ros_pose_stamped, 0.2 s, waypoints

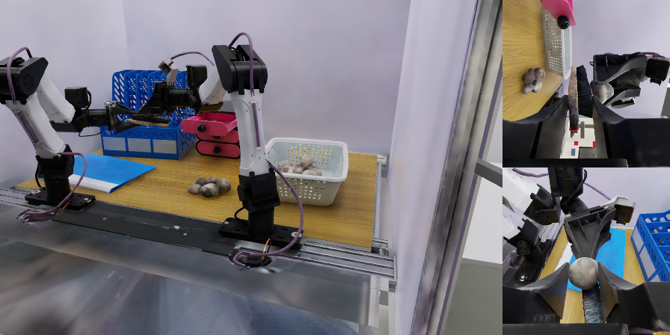R 243 149 240, -16 99 -1, 99 16 -5, 39. L 245 188 203, 57 -82 -2, 3 -1 100, 32. Camera -763 -522 493, 89 28 -36, 31 -95 0
right_pose: {position: {x: 0.2431, y: 0.1493, z: 0.2403}, orientation: {x: -0.474, y: -0.530, z: -0.443, w: 0.546}}
right_gripper: {position: 0.0386}
left_pose: {position: {x: 0.2454, y: 0.1876, z: 0.2034}, orientation: {x: 0.682, y: 0.218, z: 0.201, w: 0.669}}
left_gripper: {position: 0.0320}

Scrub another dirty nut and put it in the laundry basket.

right_pose: {position: {x: 0.2606, y: 0.0990, z: 0.2407}, orientation: {x: -0.514, y: -0.502, z: -0.460, w: 0.521}}
right_gripper: {position: 0.0000}
left_pose: {position: {x: 0.2472, y: 0.1906, z: 0.2043}, orientation: {x: 0.681, y: 0.218, z: 0.205, w: 0.669}}
left_gripper: {position: 0.0000}
